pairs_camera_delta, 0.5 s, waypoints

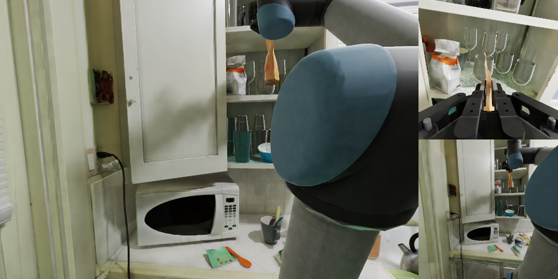R 204 -357 729, 25 13 96, 96 -15 -23, 8. Camera 577, -2 -99 -11

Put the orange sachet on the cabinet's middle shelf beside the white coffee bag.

position x=-4 y=-7 z=+4 rotation rx=+0.3 ry=-0.6 rz=-1.1 grip=-8
